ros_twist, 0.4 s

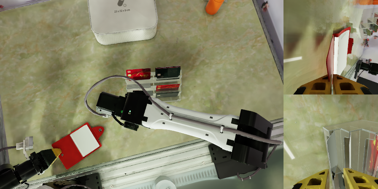R 236 14 94, 25 -6 -97, 94 -21 26, 15. L 138 331 34, 31 -82 -48, 18 -45 88, 1. Camera 144 17 808, 16 -4 -99, -23 -97 0

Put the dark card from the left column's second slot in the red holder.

right_twist: {linear: {x: 0.005, y: -0.024, z: -0.003}, angular: {x: -0.06, y: -0.08, z: 0.09}}
right_gripper: {position: 0.015}
left_twist: {linear: {x: -0.001, y: 0.000, z: 0.000}, angular: {x: -0.02, y: -0.01, z: -0.01}}
left_gripper: {position: 0.000}
